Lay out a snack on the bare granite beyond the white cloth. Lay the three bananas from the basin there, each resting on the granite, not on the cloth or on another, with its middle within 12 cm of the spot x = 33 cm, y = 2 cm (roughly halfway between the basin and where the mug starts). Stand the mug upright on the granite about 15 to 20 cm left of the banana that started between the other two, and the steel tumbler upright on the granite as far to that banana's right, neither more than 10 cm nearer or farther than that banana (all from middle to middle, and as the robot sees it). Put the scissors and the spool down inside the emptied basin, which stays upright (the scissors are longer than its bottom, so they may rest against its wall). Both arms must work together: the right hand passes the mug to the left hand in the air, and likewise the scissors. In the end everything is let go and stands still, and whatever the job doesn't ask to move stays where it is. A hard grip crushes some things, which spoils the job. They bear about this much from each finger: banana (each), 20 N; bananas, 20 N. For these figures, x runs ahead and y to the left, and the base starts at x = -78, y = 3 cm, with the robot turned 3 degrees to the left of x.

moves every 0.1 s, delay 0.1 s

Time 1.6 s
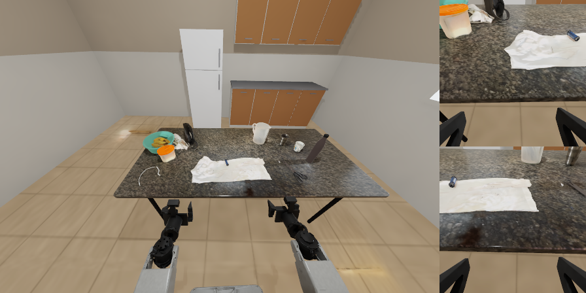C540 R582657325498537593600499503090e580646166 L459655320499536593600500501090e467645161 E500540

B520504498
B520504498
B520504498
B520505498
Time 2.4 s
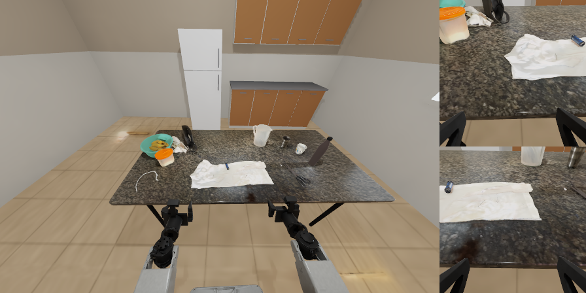C540 R577658330498537593600499503090e576647171 L454656325499536593600500501090e463646166 E500540

B520504498
B520504497
B520505498
B520505498
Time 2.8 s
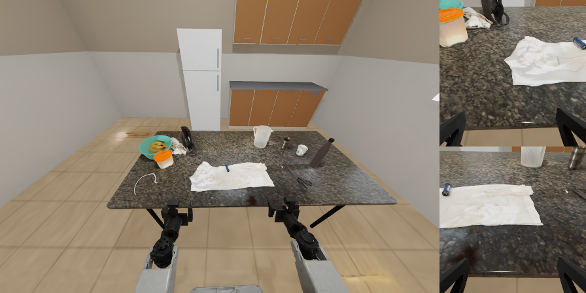C540 R576658330499537593600499502090e572647171 L453656327500536593600500500090e459647168 E500540

B520505498
B520505498
B520505498
B520504497
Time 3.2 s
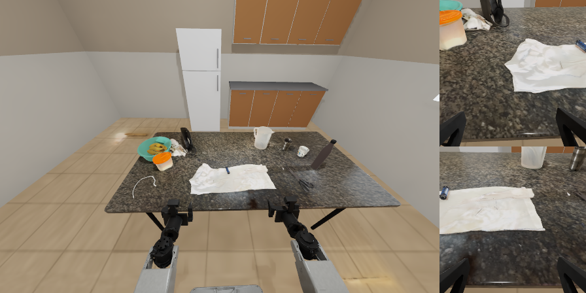C539 R576655330498537593600499502090e574644171 L453653326499536593600500501090e461644167 E500540

B520504497
B520504498
B520505498
B520505498
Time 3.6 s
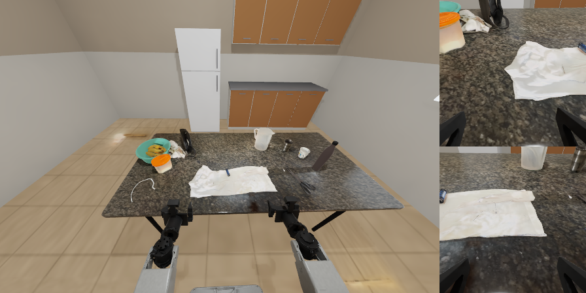C540 R578659331498537593600499503090e576648172 L455657326499536593600500501090e463647167 E500540

B520505498
B520505498
B520504497
B520504497
